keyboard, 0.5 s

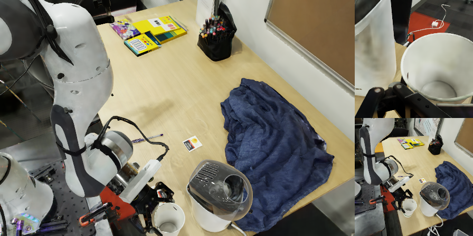R -23 790 239, 71 51 -49, -56 -2 -83, 82. Camera 904, 0 78 63, 100 0 0

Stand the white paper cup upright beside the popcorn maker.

> d7 f25 s14 x1
